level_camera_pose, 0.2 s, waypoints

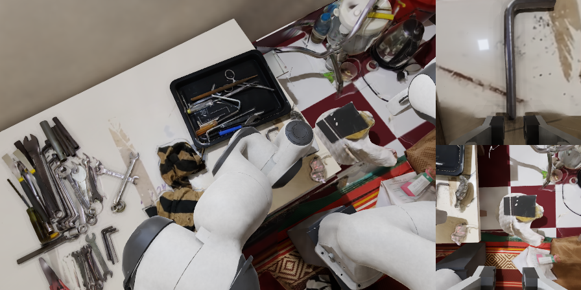R 487 717 339, 0 100 -1, 89 0 45, 23. L 202 986 255, 3 100 1, 95 -3 32, 16. Camera 1015, 0 95 30, 100 0 0
R622679335500600499589500545023 L550746314503600501595497532016

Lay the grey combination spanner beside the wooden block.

R622679335500600498589500545023 L550733314503600501595497533018
